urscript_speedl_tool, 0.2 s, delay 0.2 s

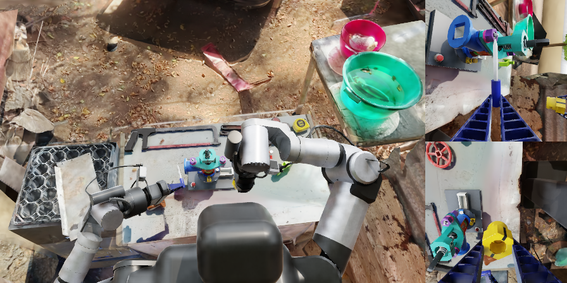R 72 883 282, 0 100 0, 7 0 -100, 38. L -132 974 301, 73 48 49, 48 -87 14, 13. Camera 1204, -1 90 44, 100 2 0

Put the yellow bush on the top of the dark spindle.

speedl(in_tool([-0.084, -0.126, -0.006, -0.01, -0.01, 0.06]), a=5) # right
rq_move(196) # right
speedl(in_tool([0.000, 0.000, 0.000, 0.00, 0.00, 0.00]), a=5) # left
rq_move(255) # left
